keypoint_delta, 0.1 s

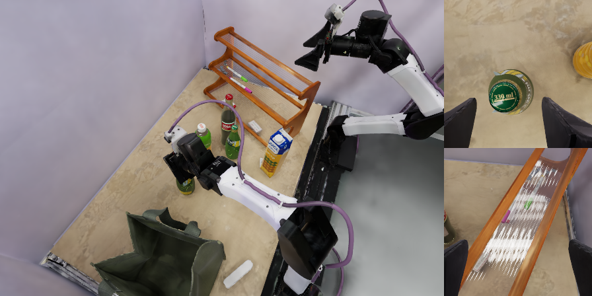R 274 476 718, -88 17 45, 43 -11 89, 90. L -132 688 393, -56 62 56, 71 1 70, 59. Camera 874, 0 83 56, 100 0 0

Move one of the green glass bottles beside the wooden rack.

R500500500 L491507506493496499500496504
